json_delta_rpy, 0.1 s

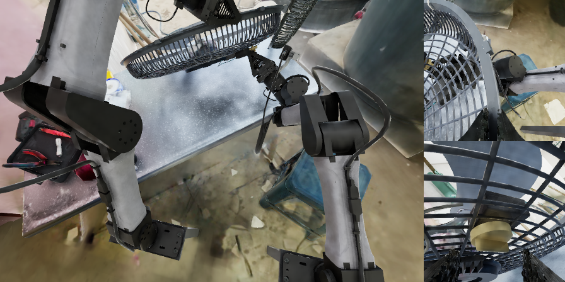R 586 12 129, 59 72 37, 71 -24 -66, 48. L 445 54 331, 31 -70 -64, -79 -56 24, 8. Camera 57 -2 557, 42 18 -89, 20 -97 -10

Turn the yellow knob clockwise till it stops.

{"right": {"position": {"x": -9.7, "y": -10.5, "z": -6.9}, "rotation": {"roll": -2.8, "pitch": 1.7, "yaw": -1.5}, "grip": 0.52}, "left": {"rotation": {"roll": 0.0, "pitch": 0.1, "yaw": -0.3}, "grip": 0.00}}
